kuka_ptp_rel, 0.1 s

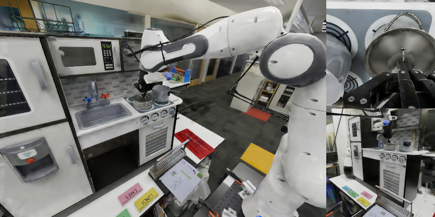R joints 18 15 -6 -93 -4 123 15, 690 150 602, 26 -1 -96, 3 100 -1, 3. Camera 79 524 907, 66 -58 -48, -63 -77 6

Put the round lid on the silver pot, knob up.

PTP_REL {A1 0.00, A2 -0.05, A3 0.00, A4 -0.08, A5 -0.01, A6 0.05, A7 0.02}
GRIP(0.0)
